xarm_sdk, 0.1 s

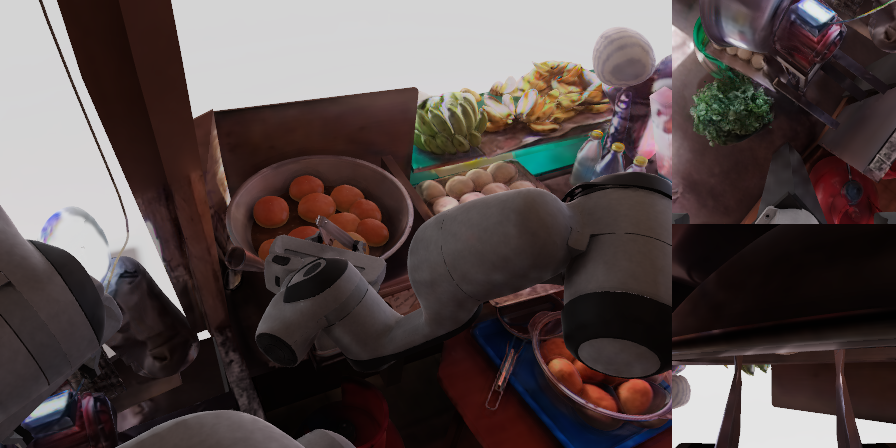R 500 125 248, 86 -50 -15, 50 86 0, 58. L 154 512 408, 0 -1 -100, 75 -66 0, 78. Camera -242 279 983, 72 -15 -67, -20 -98 0
right.set_servo_cartesian([500.0, 125.0, 247.8, 179.4, 81.4, 149.3])
right.set_gripper_position(632)
left.set_servo_cartesian([154.1, 512.0, 407.6, 179.7, 0.2, 48.7])
left.set_gripper_position(850)

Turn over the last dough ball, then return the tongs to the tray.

right.set_servo_cartesian([499.3, 122.1, 250.5, 179.9, 80.3, 149.8])
right.set_gripper_position(626)
left.set_servo_cartesian([154.1, 512.1, 407.6, 179.7, 0.2, 48.8])
